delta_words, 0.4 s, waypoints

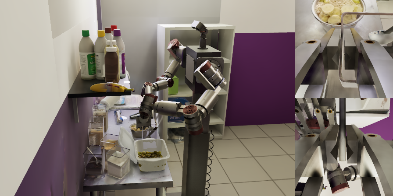R 21 683 1535, 4 29 -96, 100 0 4, 8. L -32 765 1539, -6 64 77, 99 -3 10, 5. Camera 891, 0 34 94, 100 0 0

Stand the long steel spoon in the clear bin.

R left 5 down 64 away 5 tipaway 0 close 8 L right 1 down 2 away 1 tipaway 0 close 5
